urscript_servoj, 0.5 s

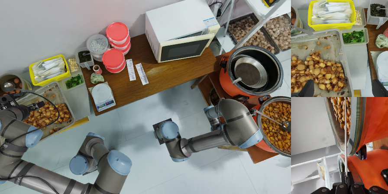R joints -179 -134 -127 72 98 100, -86 -942 148, 14 -98 -16, 18 19 -97, 4. L joints -46 -55 -109 -86 71 41, 379 367 425, 48 -1 -88, -1 -100 1, 88. Camera 0 -135 1242, 25 -9 -96, -35 -94 0
servoj([-3.1283, -2.3419, -2.2082, 1.2646, 1.7176, 1.7498]) # right
rq_move(244) # right
servoj([-0.7951, -0.9520, -1.9111, -1.4923, 1.2391, 0.7180]) # left
rq_move(0) # left

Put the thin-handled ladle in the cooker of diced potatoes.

rq_move(53) # right
